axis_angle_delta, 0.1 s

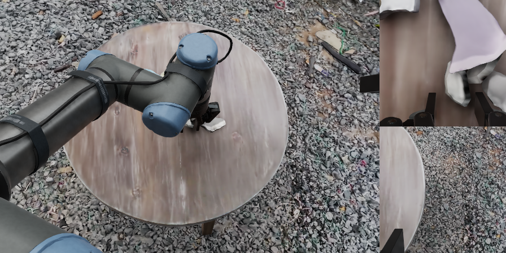R 374 -383 855, 48 1 -88, 0 -100 -1, 88. L 442 -42 558, 0 0 -100, 14 -99 0, 36. Camera 15 18 1409, 45 -6 -89, -3 -100 6

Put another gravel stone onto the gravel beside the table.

left position: 1.1 0.0 -0.1; rotation: -0.33 -0.41 0.85 0.1; gripper: 0.0
